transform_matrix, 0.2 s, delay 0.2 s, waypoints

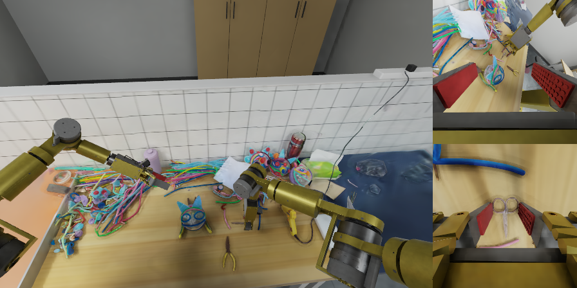R 500 -143 14, 1 -1 -100, -100 7 -1, 45. L 533 176 255, -4 -81 -59, -76 -36 54, 83. Base. Camera 63 0 883, 74 -1 -67, -1 -100 1
right matrix: -0.073 -0.997 0.009 0.500 -0.997 0.073 -0.006 -0.143 0.005 -0.009 -1.000 0.014; gripper: 0.045
left matrix: 0.646 -0.763 -0.038 0.533 -0.469 -0.357 -0.808 0.176 0.602 0.539 -0.588 0.255; gripper: 0.083
base: 0.000 0.000 0.000

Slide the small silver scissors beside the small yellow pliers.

right matrix: -0.073 -0.997 0.022 0.474 -0.997 0.073 -0.006 -0.143 0.005 -0.022 -1.000 0.056; gripper: 0.040
left matrix: 0.642 -0.766 -0.035 0.533 -0.468 -0.356 -0.809 0.176 0.607 0.536 -0.587 0.255
base: 0.000 0.000 0.001
